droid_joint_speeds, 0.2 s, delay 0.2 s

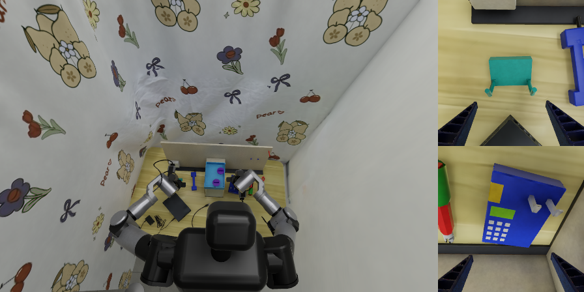R joints -45 -27 35 -89 -27 80 131, 489 -119 77, 34 4 -94, -8 100 2, 96. L joints -33 57 -36 -100 43 69 46, 446 283 73, 42 1 -91, 1 -100 0, 87. Camera -82 22 1413, 52 -1 -85, 2 -100 2

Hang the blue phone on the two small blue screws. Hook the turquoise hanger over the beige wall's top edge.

[-0.09, 0.18, -0.15, 0.31, 0.10, 0.05, 0.04, 0.08, 0.00, 0.00, 0.00, 0.00, 0.00, 0.00, 0.00, 0.15]
